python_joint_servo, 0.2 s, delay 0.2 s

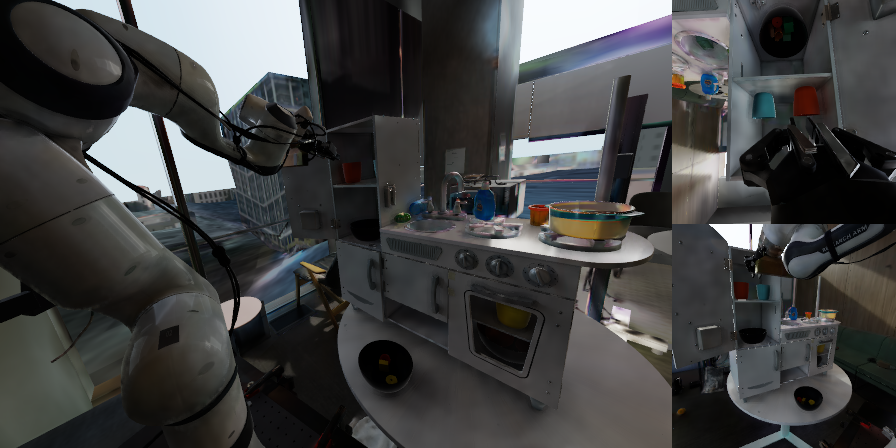R joints -20 -23 33 -122 -40 157 59, 617 160 717, 88 -19 -43, 22 97 3, 26. Camera -75 -370 681, 75 61 -24, 60 -79 -11
arm.servo_j([-0.346, -0.407, 0.583, -2.129, -0.692, 2.738, 1.038])
arm.gripper.move(0.026)

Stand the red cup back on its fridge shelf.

arm.servo_j([-0.281, -0.490, 0.519, -2.200, -0.636, 2.754, 0.996])
